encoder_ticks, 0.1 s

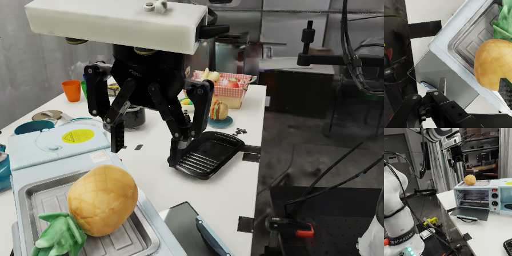R joints -25 -26 38 -135 18 119 108, 445 138 321, 9 3 -100, 97 -25 8, 71. Camera 374 464 520, 4 -89 -45, -100 -5 0
1764,1752,2484,512,2256,3400,3273,71

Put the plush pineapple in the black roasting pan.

1702,1895,2567,656,2160,3335,3424,71
